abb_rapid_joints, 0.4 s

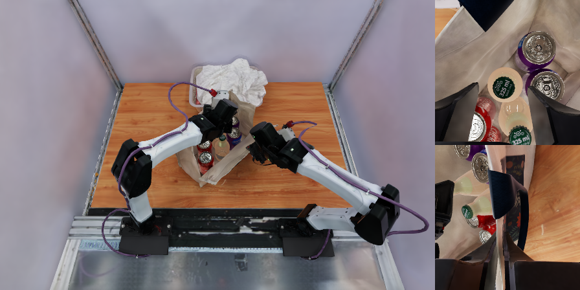R joints 47 68 60 -43 22 90, 247 -92 205, 66 15 -74, -55 -57 -61, 5. L joints -46 102 83 -26 -32 -27, 376 28 179, 79 -5 -61, -8 -100 -2, 60. Camera -184 13 970, 50 2 -87, 1 -100 -2
T_ROB_R: MoveAbsJ [46.6,68.5,59.7,-43.4,22.3,89.7], vmax, fine, tool0;
T_ROB_R: g_MoveTo 4.5;
T_ROB_L: MoveAbsJ [-46.4,102.0,82.5,-26.4,-32.3,-27.3], vmax, fine, tool0;
T_ROB_L: g_MoveTo 60.4;

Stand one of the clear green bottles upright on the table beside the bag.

T_ROB_R: g_MoveTo 0.0;
T_ROB_L: MoveAbsJ [-46.1,102.9,75.9,-17.1,-31.9,-26.7], vmax, fine, tool0;
T_ROB_L: g_MoveTo 60.2;
